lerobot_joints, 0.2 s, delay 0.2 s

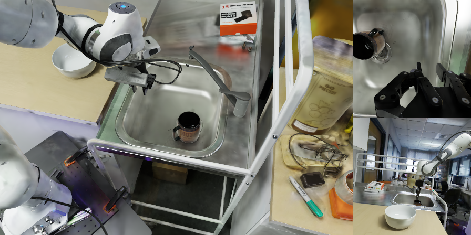R joints -1 -4 8 -142 0 139 -24, 471 57 54, 3 0 -100, -50 86 -1, 37. Camera 109 -500 809, 40 40 -82, 71 -71 0
{"j1.pos": -1.1, "j2.pos": -3.7, "j3.pos": 8.0, "j4.pos": -141.6, "j5.pos": 0.2, "j6.pos": 139.1, "j7.pos": -23.7, "grip.pos": 42}

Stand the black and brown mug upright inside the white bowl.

{"j1.pos": -9.0, "j2.pos": 13.5, "j3.pos": 1.5, "j4.pos": -126.2, "j5.pos": 5.5, "j6.pos": 138.3, "j7.pos": -20.9, "grip.pos": 41}
